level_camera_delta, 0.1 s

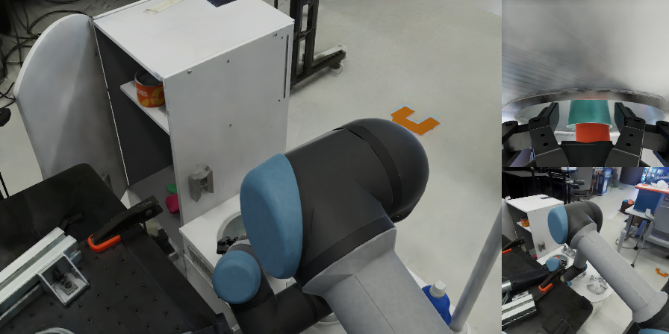R 12 917 707, 13 65 75, -99 0 17, 59. Camera 914, 0 70 71, 100 0 0

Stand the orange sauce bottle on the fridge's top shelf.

R497484492502500500501
